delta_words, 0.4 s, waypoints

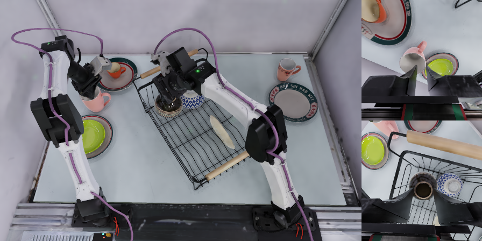R -62 793 582, -53 74 42, 68 7 73, 56. L -365 831 617, 32 93 17, 55 -4 -83, 25. Camera 958, -2 86 51, 100 2 0

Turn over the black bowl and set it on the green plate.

R right 30 up 90 tipnear 16 cw 6 tipleft 28 close 40 L right 40 up 70 near 30 tipaway 11 ccw 3 tipright 14 open 1
